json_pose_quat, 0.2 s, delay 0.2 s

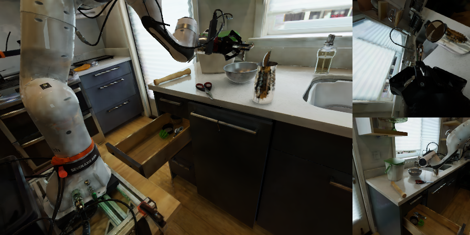R 740 -244 201, 45 -87 -18, -42 -3 -91, 14. Camera -81 -571 368, 60 62 -50, 66 -74 -13
{"arm": {"position": [0.740, -0.244, 0.201], "rotation": [0.026, -0.324, 0.695, -0.641], "gripper": 0.014}}

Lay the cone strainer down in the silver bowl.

{"arm": {"position": [0.765, -0.244, 0.165], "rotation": [0.037, -0.350, 0.693, -0.629], "gripper": 0.000}}
